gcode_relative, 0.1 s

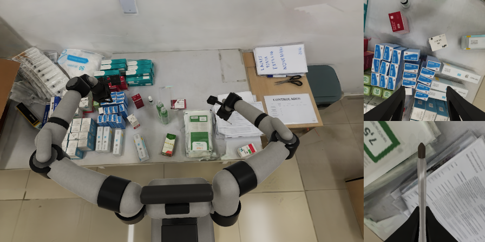R 439 -235 122, 2 13 -99, 82 -57 -5, 7. L 475 326 298, 8 -25 -97, -95 -30 0, 47. Camera -41 -17 1161, 40 0 -91, -2 -100 -1

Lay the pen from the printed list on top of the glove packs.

T1 G91 G1 X-3.2 Y16.7 Z1.1 A0.4 B0.0 C-1.2 S0.6
T2 G91 G1 X0.0 Y0.0 Z0.0 A0.0 B0.0 C0.0 S48.6
